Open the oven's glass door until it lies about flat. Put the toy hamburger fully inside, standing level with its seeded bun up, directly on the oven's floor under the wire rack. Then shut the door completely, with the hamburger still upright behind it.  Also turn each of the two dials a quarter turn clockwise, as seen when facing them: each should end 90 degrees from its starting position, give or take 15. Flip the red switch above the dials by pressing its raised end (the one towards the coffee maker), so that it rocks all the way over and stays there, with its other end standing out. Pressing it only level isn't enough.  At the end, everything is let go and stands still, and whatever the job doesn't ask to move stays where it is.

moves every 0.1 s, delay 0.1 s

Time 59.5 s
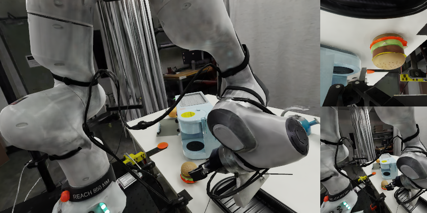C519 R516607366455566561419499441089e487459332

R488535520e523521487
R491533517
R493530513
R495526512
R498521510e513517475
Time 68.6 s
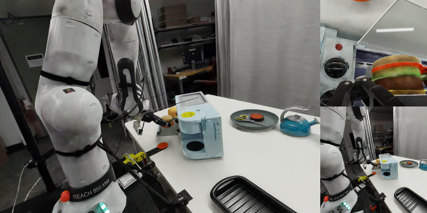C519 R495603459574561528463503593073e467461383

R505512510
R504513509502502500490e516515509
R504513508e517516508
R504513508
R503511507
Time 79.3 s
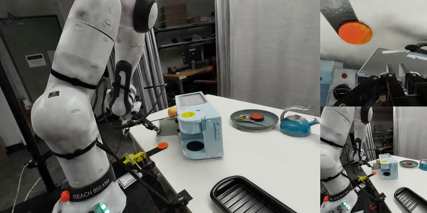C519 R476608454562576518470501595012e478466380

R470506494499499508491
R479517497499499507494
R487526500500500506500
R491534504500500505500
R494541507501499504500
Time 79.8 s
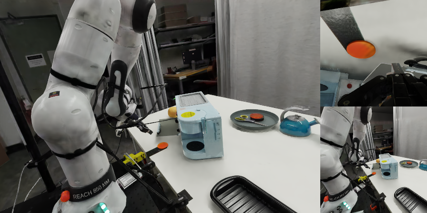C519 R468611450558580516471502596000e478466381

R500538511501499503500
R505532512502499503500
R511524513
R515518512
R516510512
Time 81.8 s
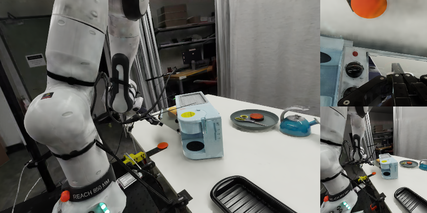C519 R487598450570569520472500596000e474458372

R510485503
R505490504
R501494505500497501500e499497493
R499497505500497502500
R498498506500497503500
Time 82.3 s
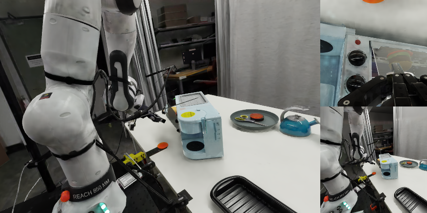C519 R490594450572566521472500596000e471456370

R499499506499497502500
R499499506500497502500
R500499505
R500499505
R501499505
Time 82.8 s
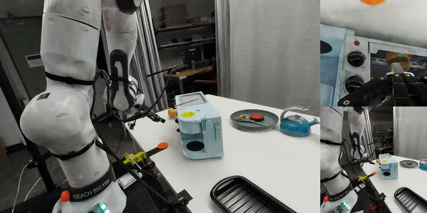C519 R490594450571567522470501596000e471455369

R501499504
R500499503
hold
hold
hold
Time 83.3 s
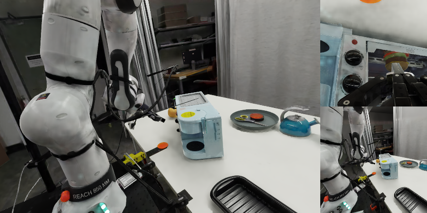C519 R490594451570567523469500595000e471455369

hold
R496497499500501500529
R492493498500501500529
R488489496500501500540
R486486493499501500540
R486485489499502500540
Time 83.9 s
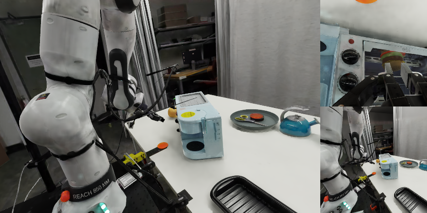C519 R488592452570567524468499595025e470455368

R486485486498502499540
R491489486498502499540
R496493487498502499540
R500496489498502499534
R501499490498503500525
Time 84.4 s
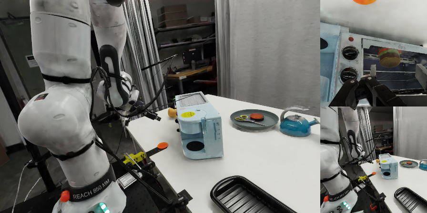C519 R484588452570567525467499595067e463451366

R500501491498503500517
R499501491498503500508
R499500493
R500499495
R501499498
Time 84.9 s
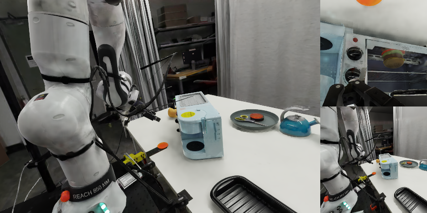C519 R484588450570568523469500595088e462450366

hold
hold
hold
hold
hold
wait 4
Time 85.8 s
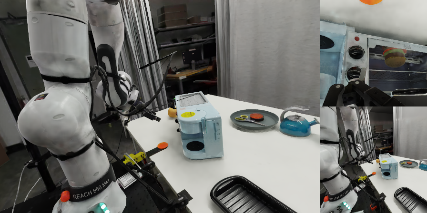C519 R484588449571567522470500595088e461450366

hold
hold
hold
hold
hold
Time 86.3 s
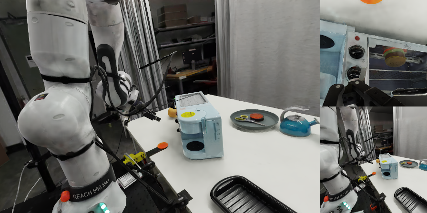C519 R484588449571567522470500595088e461450366

done
